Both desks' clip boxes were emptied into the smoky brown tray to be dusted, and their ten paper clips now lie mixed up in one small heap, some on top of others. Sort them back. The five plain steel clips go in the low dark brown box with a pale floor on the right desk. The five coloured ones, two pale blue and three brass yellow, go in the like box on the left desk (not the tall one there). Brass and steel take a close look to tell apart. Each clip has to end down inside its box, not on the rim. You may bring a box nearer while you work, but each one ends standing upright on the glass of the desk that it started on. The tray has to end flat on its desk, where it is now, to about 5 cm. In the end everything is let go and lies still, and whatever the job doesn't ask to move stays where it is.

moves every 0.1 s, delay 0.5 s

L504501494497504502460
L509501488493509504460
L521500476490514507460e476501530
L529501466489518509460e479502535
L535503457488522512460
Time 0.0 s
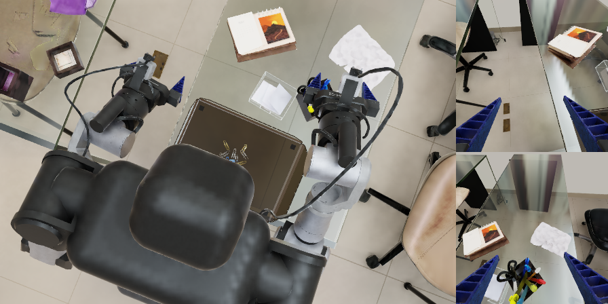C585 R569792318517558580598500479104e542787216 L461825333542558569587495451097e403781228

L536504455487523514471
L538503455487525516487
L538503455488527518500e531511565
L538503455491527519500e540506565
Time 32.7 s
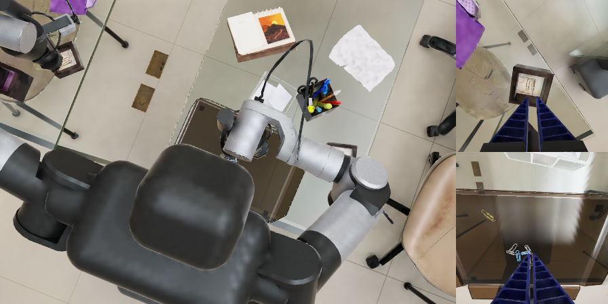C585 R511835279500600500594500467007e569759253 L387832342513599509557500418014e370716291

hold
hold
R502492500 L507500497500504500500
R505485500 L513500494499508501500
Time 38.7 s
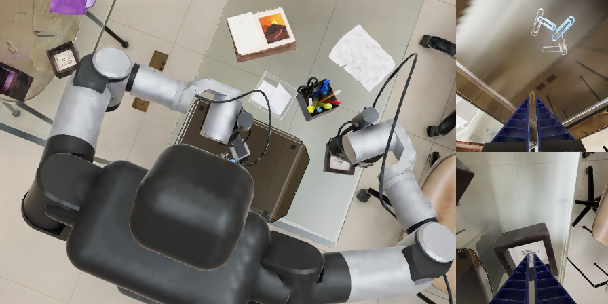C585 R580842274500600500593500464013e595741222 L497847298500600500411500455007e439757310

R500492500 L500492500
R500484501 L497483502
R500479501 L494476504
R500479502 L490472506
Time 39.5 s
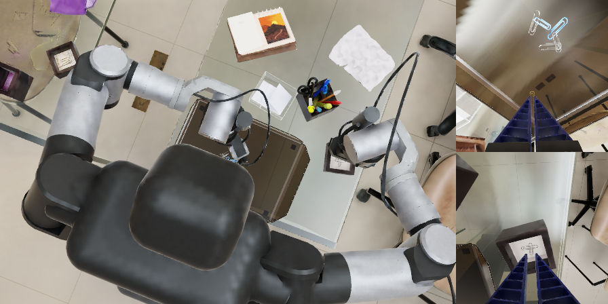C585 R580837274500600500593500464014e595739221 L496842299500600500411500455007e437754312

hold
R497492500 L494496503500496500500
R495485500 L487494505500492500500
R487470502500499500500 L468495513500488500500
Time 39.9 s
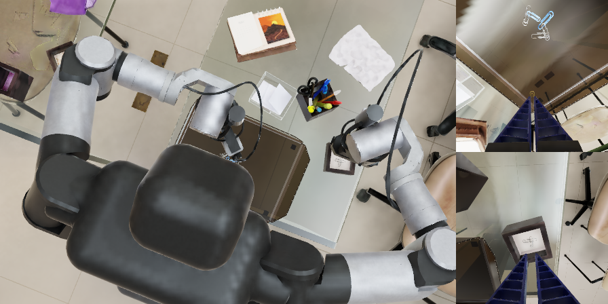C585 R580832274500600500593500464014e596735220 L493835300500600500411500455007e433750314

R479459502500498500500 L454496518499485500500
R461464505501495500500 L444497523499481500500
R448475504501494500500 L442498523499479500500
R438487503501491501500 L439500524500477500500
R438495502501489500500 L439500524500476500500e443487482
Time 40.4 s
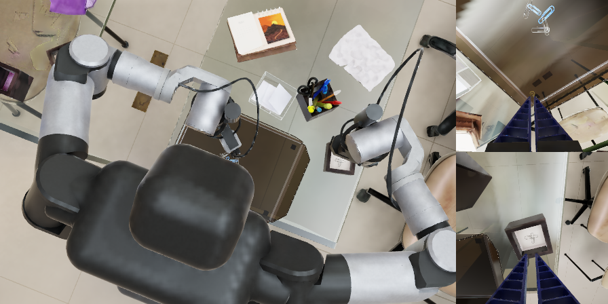C585 R578826273500600499593500464014e597734221 L487833303500600501416500446007e425748315

R437499501500485500500e481528539 L438500523500475500500e448485479
R437499502500483500500e476526543 L439500524499473500500
R437499502500481500500 L439500525499473500500
R438499502500478500500 L438500528500472500500
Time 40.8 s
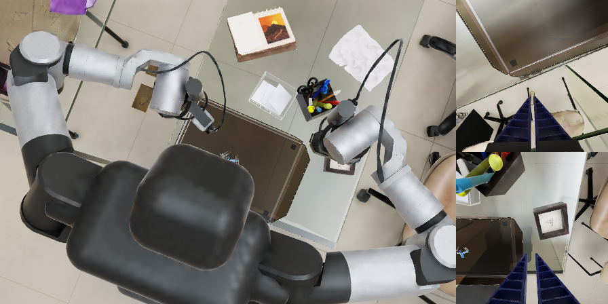C585 R556815275500600500596500472014e594735230 L459833315500600500439500421007e401742311

R439505502500476500500 L437500527501472501500
R441511502501475500500e457503546 L437500527501473501500
R450527501500474500500e459503536 L437501526500475500500
R460540502500473499500 L436501527500476501500e486492486
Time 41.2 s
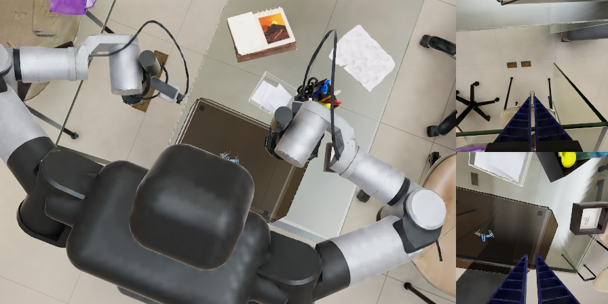C585 R533815275500600499600500493014e585743244 L438833323501600499468500405007e385735305

R474546500500475499500 L442502525500477501500e491499490
R484545500500475499500 L449503522500479501500
R492538499499479499500 L459504518501483501500
R493531498499482499500 L468506514501485500500
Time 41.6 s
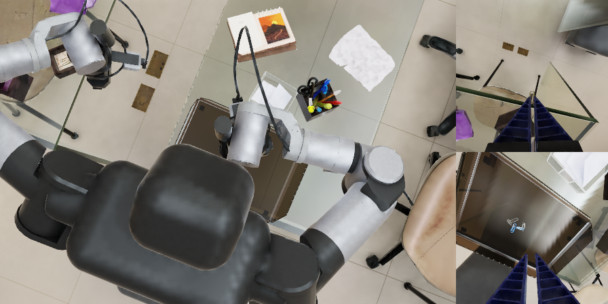C585 R508820276499600500596501530014e570748260 L413833333501600500506500400007e376727298

R495521499500488499500 L480506508500490500500
R497513499500493500500 L486504506500494500500
R499506500500497500500 L495502502
R500502500 L498501501
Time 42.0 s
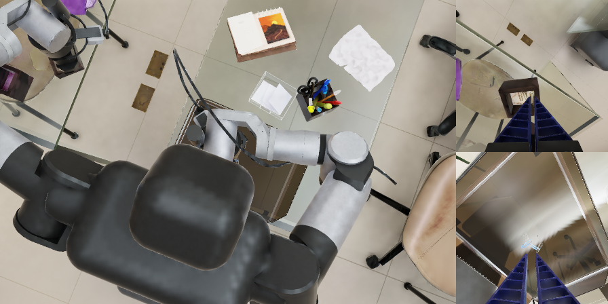C585 R500838276499600500579501562014e559753265 L392834342500600500534500406007e373726295

hold
hold
hold
hold
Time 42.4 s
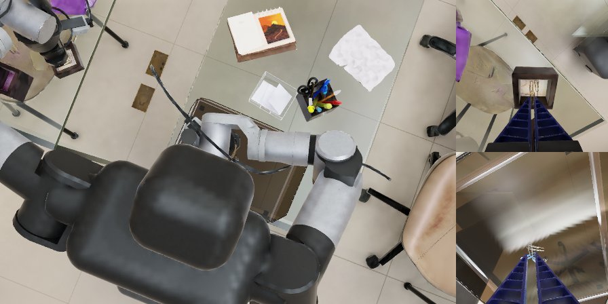C585 R498844276500600500570500571014e556755265 L386836345500600500543500410007e373727295

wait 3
R500502499 L499502499
R499504498 L499505499
R499505498 L499505499
R499504499 L499505499
R500503499 L498506499
R500503499 L498506499
R500503500 L498506499
R500502500 L498506499
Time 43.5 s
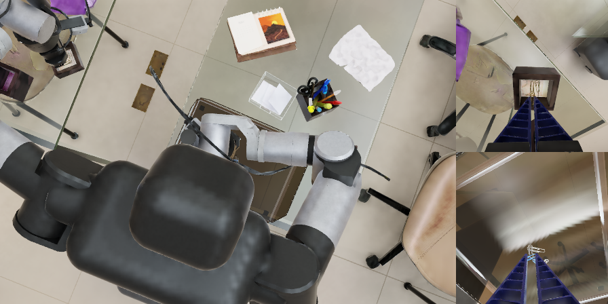C585 R498845275500600500570500571014e555756265 L387837345501600500544500410007e373728295

R500502500 L499506499
R500502499 L499506500
R500502499 L499506500
L499505500
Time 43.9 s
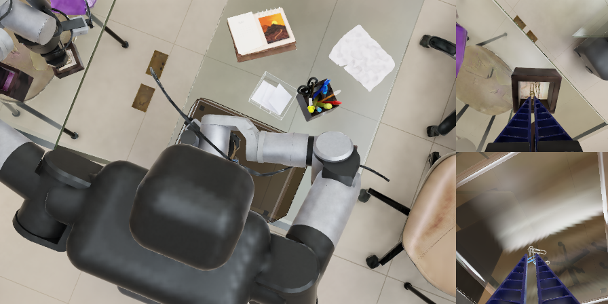C585 R498846275500600500570500571014e555756265 L386839345501600500544500410007e373730295

R499502500 L499503500
R499502500
R500502500
R500502500
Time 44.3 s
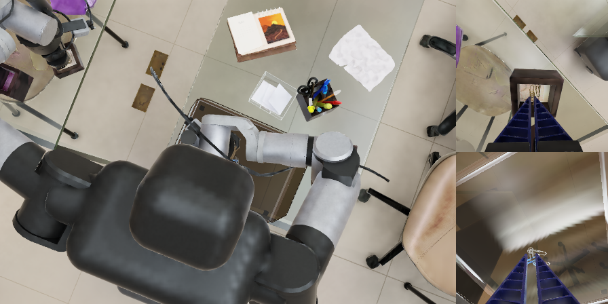C585 R498846275500600500570500571014e555757265 L386841345501600500544500410007e374731295

R500503500
R500503500
R500500500
hold
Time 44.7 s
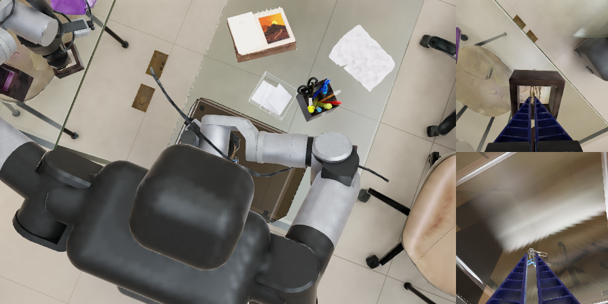C585 R498847275500600500570500571014e555757265 L386842345501600500544500410007e374732295

R500499500
hold
R500500500500500500493 L500500500500500500508
R500500500500500500493 L500500500500500500508
L500500500500500500506
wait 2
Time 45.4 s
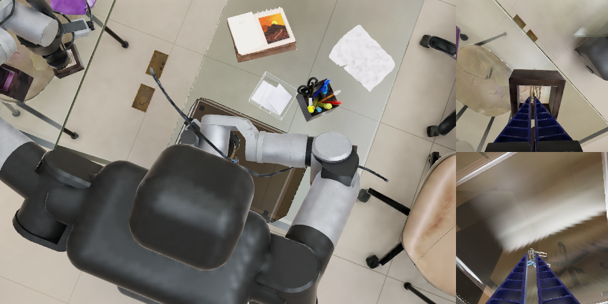C585 R498847275500600500570500571015e555757265 L386842344500600500544500410007e374732295

hold
hold
R500496500 L500496500
R500492500 L500492500
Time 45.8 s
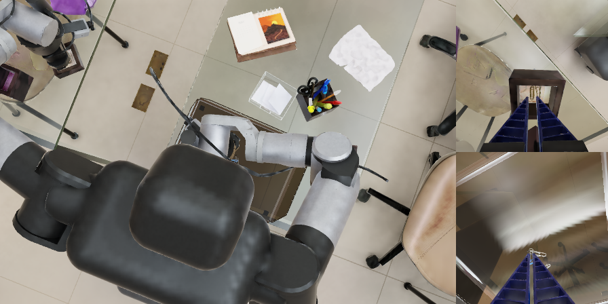C585 R498847275500600500570500571007e555757265 L386842344500600500544500410015e374732295

R504483501 L501484500
R508476501 L502479501
R511473501 L502478502
R513473501 L502481501
R508484501 L502489500
R502494502 L502495500
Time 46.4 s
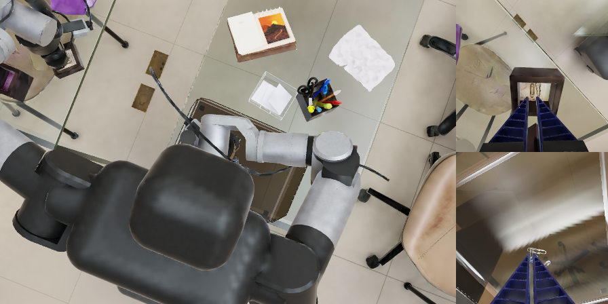C585 R498844275500600499570500571007e556755265 L386839344500600500544500410015e373730295

L502498500
hold
hold
hold
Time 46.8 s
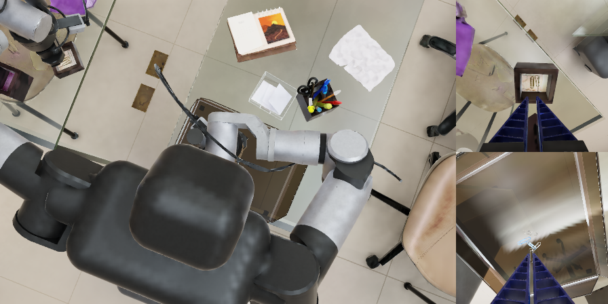C585 R503835275500600500570500571007e561751266 L386833344500600500543500410015e372725294

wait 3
R507498500 L507500496500498500500
R515496499 L513501492500497500500
R534496499500499500500 L528502481500496500500
R548497497500498500500 L539502472500495500500
R560499496500497500500 L551501465499495499500
R563500495500494501500 L554501464499494499500
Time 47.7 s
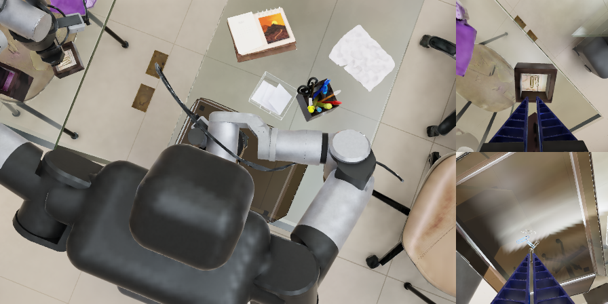C585 R504834275500600500570500571007e564749264 L387832344500600500545500411015e372724294

R567501495499493500500e541481455 L557501462499494499500
R566501494499491500500e534482454 L557501461499493500500
R565501495500490500500 L557501462500492500500
R567501496500488500500 L556501462500492499500e515536508
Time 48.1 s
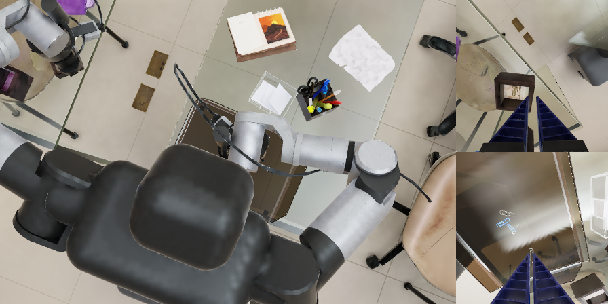C585 R526833275500600501567500575007e579742254 L404832333500600501555501416015e373725295

R560503496500487500500 L556500462499491499500e520541508
R555504496500487499500 L556500463499490499500
R542506496500487499500 L556500464500491499500
R534508497500489499500 L555501463500491499500
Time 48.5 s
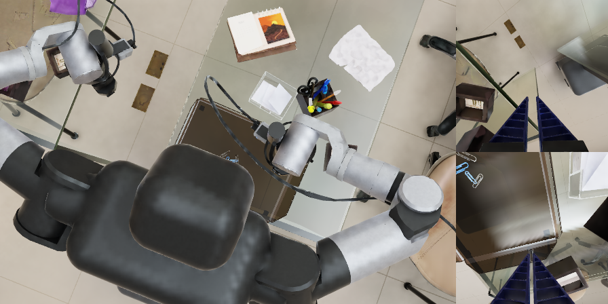C585 R550832274500600500556500583007e591734239 L424832320499600501565501424015e376731297

R521508497499492500500 L555500463500491499500
R515506498499495500500 L555500463500490500500
R507503499e501504495 L555501463499491500500
R503502498e500504495 L554502464499491500500
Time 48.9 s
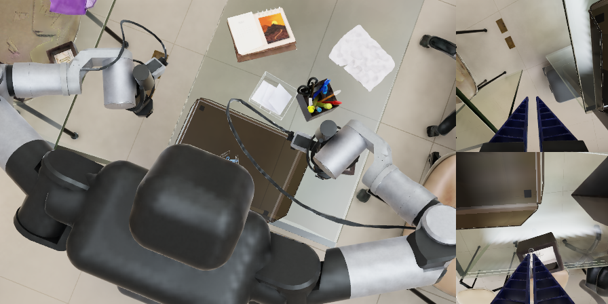C585 R573834273500600501535499594007e597727228 L449833304500600500577500436015e390749302

L553505465500491500500
L553507464500492500500e562510497
L545512469500493501500e554503497
L538517476501495501500
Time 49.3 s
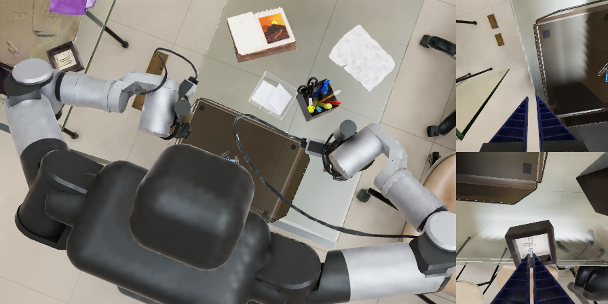C585 R577835272500600500528500596007e597726226 L469832291500600500585500447015e408761303

L526522483500495501500
L517523488500495500500
L509519493500496501500e512496501
L505513493e511491506
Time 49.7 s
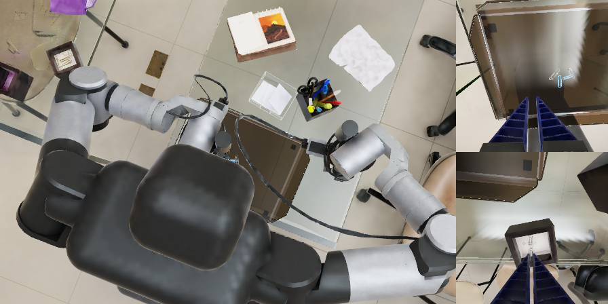C585 R578836272500600500528500596007e597727225 L491835277501600500591499459015e429769301

L503505501
L500502499
hold
hold
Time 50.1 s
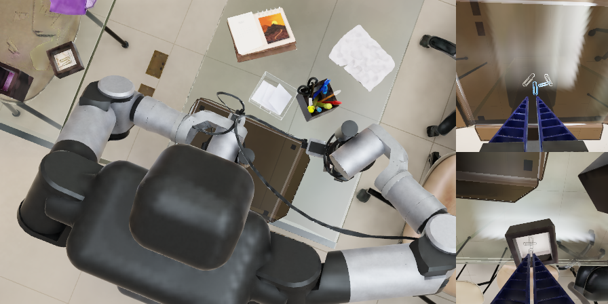C585 R577836272500600500528500596007e597727225 L499843271500600499594500466015e440771298

R501502500 L500503499
R501505500 L500506499
R500505499 L499506499
R500505498 L499505499e502495505
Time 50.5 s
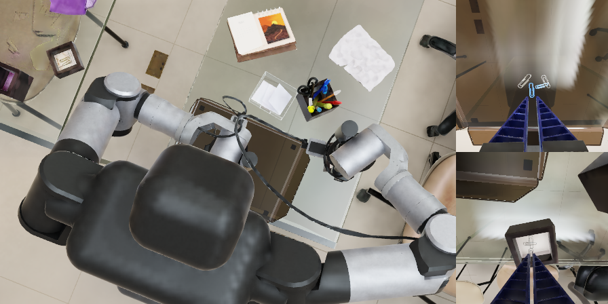C585 R578836272500600500528500596007e597727225 L500844271500600500594500465015e442769299

R501506499 L499504499e503493506
R501506499 L499503502
R500505499 L499503501
R500506500 L500503501
R499505500 L500503500
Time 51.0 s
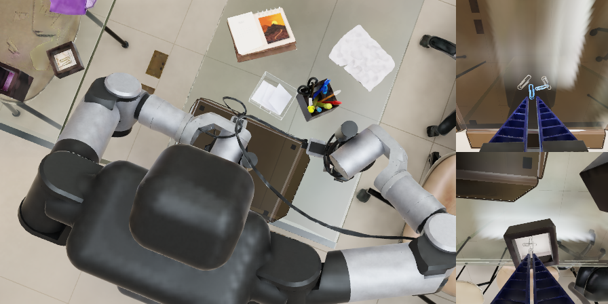C585 R578838272500600500529500596007e597728225 L500846270500600500594500465015e442769299

R500505499 L500502500
R500506500 L500502499e503495504
R500506500 L500502499e503494505
R500503500 L499502502
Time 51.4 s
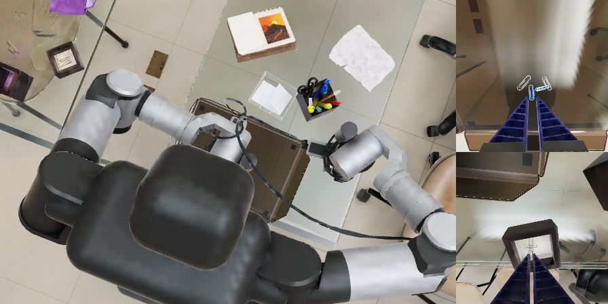C585 R578840272500600500529500596007e597729226 L500847271500600500594500466015e443767300

L499503501
L499503501
L499503500
L500500500
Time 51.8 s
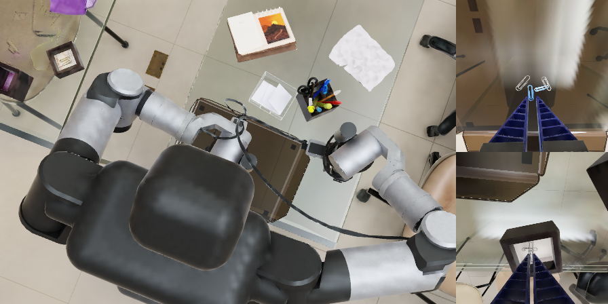C585 R578842272500600500529500596007e597730226 L500847270500600500594500465015e443767301

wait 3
R500500500500500500508 L500500500500500500493
R500500500500500500508 L500500500500500500493
R500500500500500500506
hold
hold
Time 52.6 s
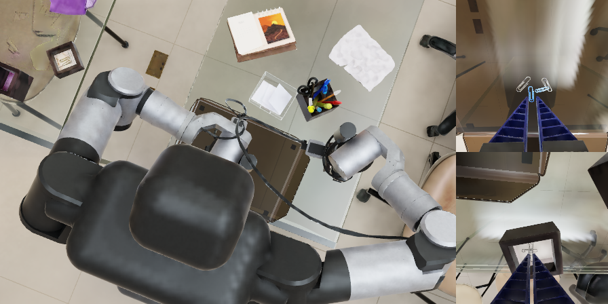C585 R578842272500600500528500596008e596730226 L500847271500600500594500465013e444766301

hold
R500496500 L500496500
R500492500 L500492500
R499484501 L497483502
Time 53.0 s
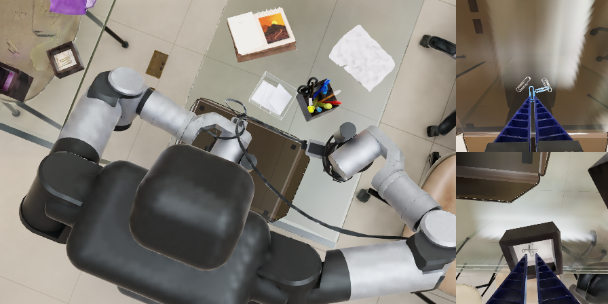C585 R578842272500600500528500596015e597730226 L500847271500600500594500465007e444766301

R499479502 L494477505
R499479503 L492474507
R499481502 L491473507
R498488502 L494483505e496487511
R499495502 L500494502e500491507
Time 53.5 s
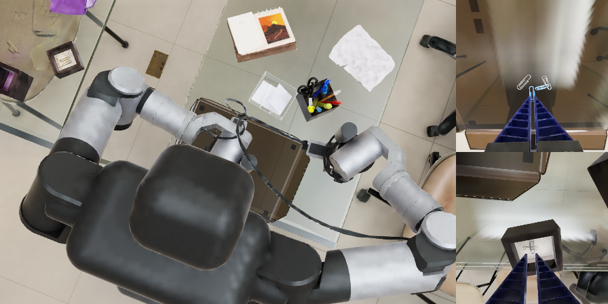C585 R578838271500600499529501596015e597728225 L499843271499600500594501465007e443764303

R498499501
hold
hold
L493498503500501500500
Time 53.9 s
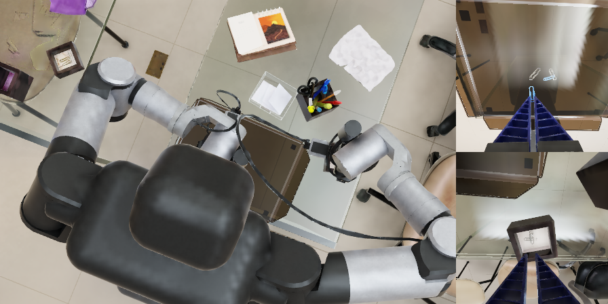C585 R579832272500600500529500596015e598725224 L496835273500600500594500466007e441761306

L487496508500503500500
L471496518500505500500
L459496525500506499500
L449498530500506500500
L446498531499507500500
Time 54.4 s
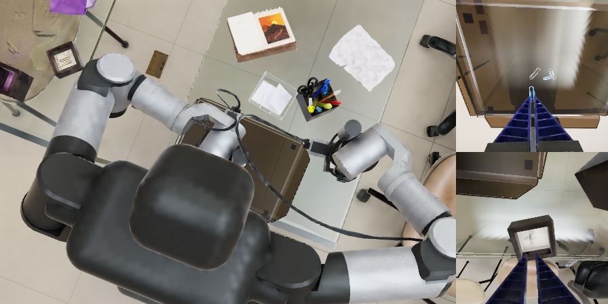C585 R578832272500600500528500596015e598724224 L495835274500600500594500465007e438759308

R493500500500497500500 L444499533499507500500
R485501501500495500500 L444499534500508500500
R466502495500492500500 L444500533500509500500
R453502489500489500500 L444500533500508500500
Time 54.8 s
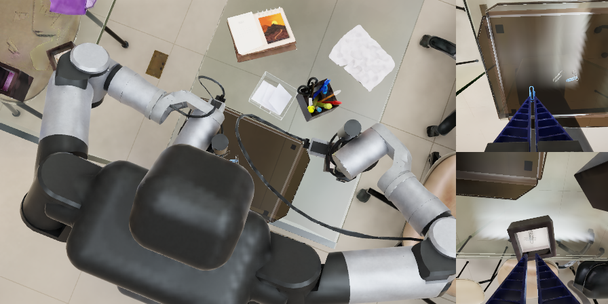C585 R578832272500600500528500596015e598724224 L479833284500600501590501457007e422753312

R440501483499486501500 L444500533500508500500e452471479
R438500481499485501500 L443501535500509500500e458473477
R434500486500484501500 L443501536500508500500
R434500492500483501500e478537533 L442500536500508500500
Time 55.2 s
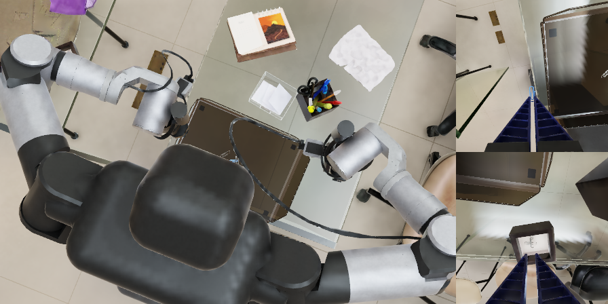C585 R572832272501600501523499597015e597727227 L456833298500600500584500446007e399741311

R435500504500482501500e470538540 L442500536501508501500
R436501512499484501500 L441501537501507501500
R440502521500484500500 L441502536500506501500
R442504525500484500500 L440502537501506501500
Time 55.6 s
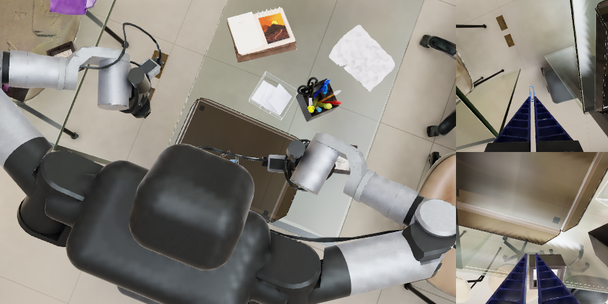C585 R547833266501600500503500600015e592735236 L433833312500600500575499434007e382729303

R451512521500486499500 L446503533501506501500
R459518516500487499500 L451503529500505501500
R472523508500489499500 L462505522500504501500
R481523504500491500500 L470507519501503501500e499512498
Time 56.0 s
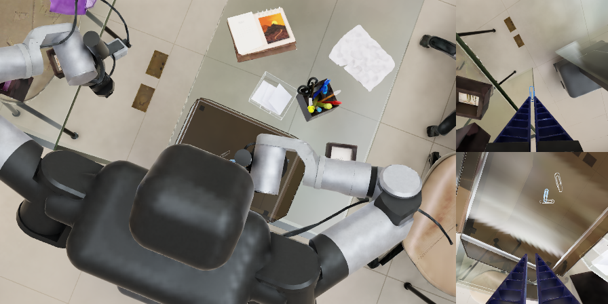C585 R517833271499600500475500597015e576748253 L408833328501600500564499424007e375720297

R490518500499494499500 L482506511e499512499
R494512499499496499500 L487504506500500500500
R497506500e497507497 L495502502
R500503499e500505496 L498501501
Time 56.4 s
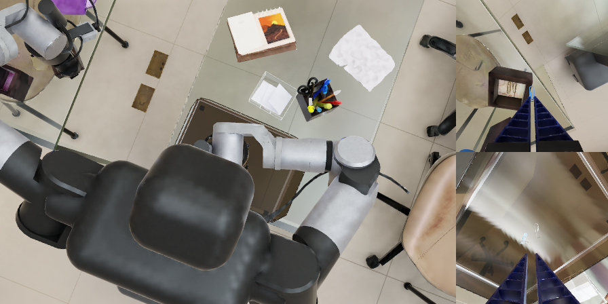C585 R501840277499600501457499590015e562754263 L390835339500600500558500418007e373720296

hold
hold
hold
R501503499 L500503500
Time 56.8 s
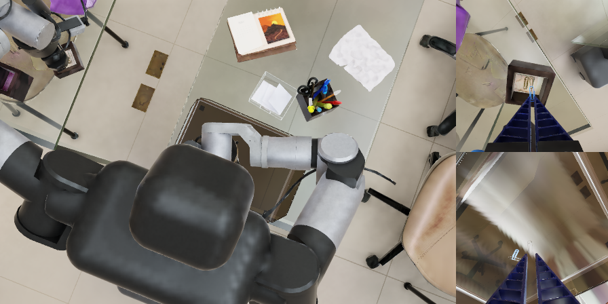C585 R499844277500600500453500588015e557756264 L386836341500600500557500418007e373722296

R501504499 L500505500
R502505499 L500506500
R501504499 L499505500
R501503499 L499505499
R501502499 L499506499
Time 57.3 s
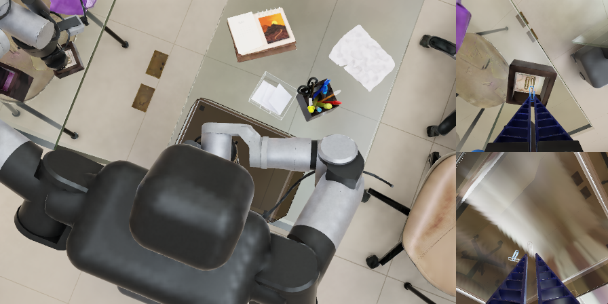C585 R499844277500600500453500588015e557757263 L386837342500600500557500418007e373723296

R500503499 L500507499
R500502500 L499506499
R500502500 L498505499
L498506500
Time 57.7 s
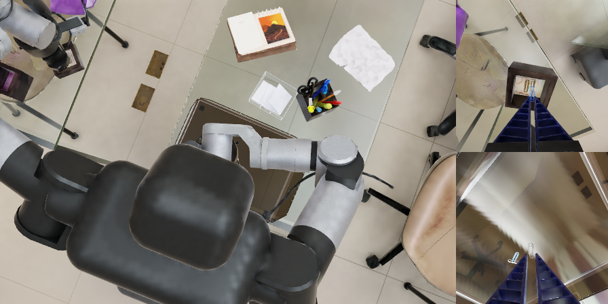C585 R499845276500600500453500588015e557758263 L387839342500600500557500418007e374725296

R500502499 L499507499
R500502499 L499506499
R500502499 L498503499
R500502500 L498501500
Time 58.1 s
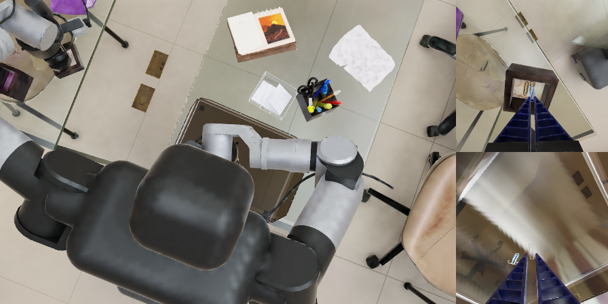C585 R499846277500600500453500588015e557758263 L387840342500600500557500418007e374726297

R500503500
R500503500
R500502499
R500502499
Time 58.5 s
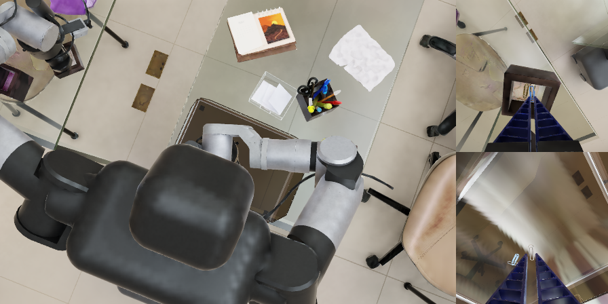C585 R499846276500600500453500588015e557758263 L387842342500600500557500418007e375727297

R500503499
R500503499
R500500500
hold
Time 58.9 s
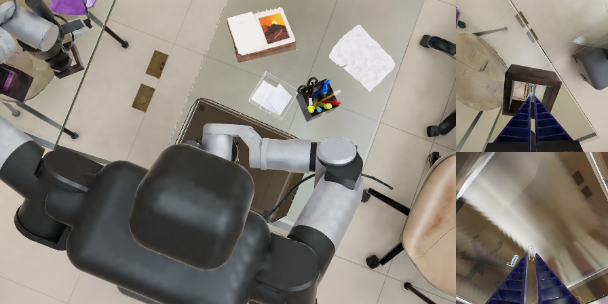C585 R499847277500600500453500588015e557758263 L386842342500600500557500418007e375727297

R500499500
hold
R500500500500500500492 L500500500500500500508
R500500500500500500492 L500500500500500500508
L500500500500500500505
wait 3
R500496500 L500496500
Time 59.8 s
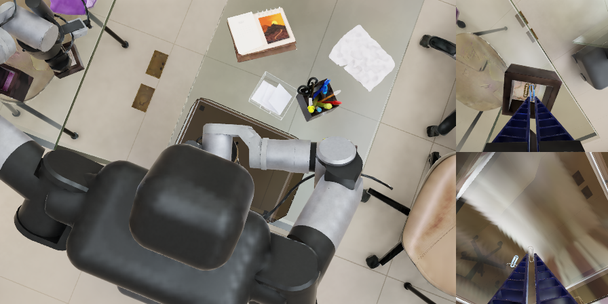C585 R499847277500600500453500588007e557758263 L386842342500600500557500418014e375727297

R500492500 L500492500
R504483500 L501484500
R508476500 L503478501
R511474501 L503478503
R513474500 L503481502
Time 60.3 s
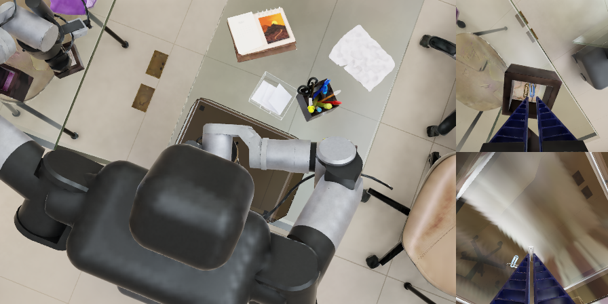C585 R499847276500600500453500588007e558758263 L386842342500600500557500418015e374726297

R509484500 L503488501
R502494501 L503495502
L503498501
L502498501
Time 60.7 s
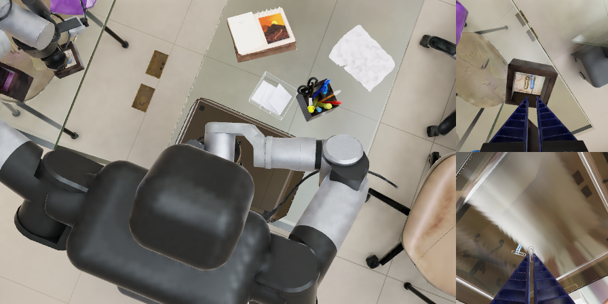C585 R502839276500600500453501588007e560755263 L386835341499600500557500418015e373723296

L502498501
L502498501
L502499501
hold
